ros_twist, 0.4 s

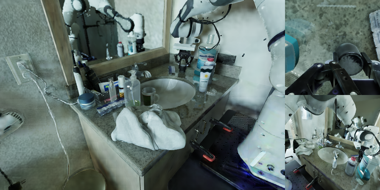R 564 -404 33, 1 1 -100, 96 28 1, 42. Camera 65 528 396, 61 -62 -50, -72 -69 -2

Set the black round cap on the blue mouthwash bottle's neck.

twist: {linear: {x: 0.006, y: 0.005, z: 0.219}, angular: {x: 0.00, y: 0.00, z: 0.10}}
gripper: {position: 0.002}
